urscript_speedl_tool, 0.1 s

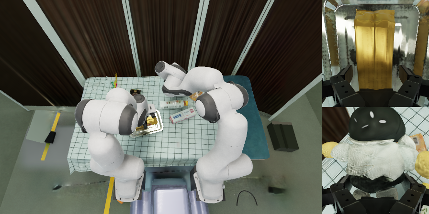R 99 1069 781, 36 88 31, 65 0 -76, 78. L -140 1174 513, 0 100 0, 25 0 -97, 74. Camera 1208, -2 88 47, 100 2 0

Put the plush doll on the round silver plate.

speedl(in_tool([0.000, 0.000, 0.000, 0.00, 0.00, 0.00]), a=5) # right
rq_move(141) # right
speedl(in_tool([0.001, -0.004, -0.112, 0.00, 0.00, 0.00]), a=5) # left
rq_move(33) # left
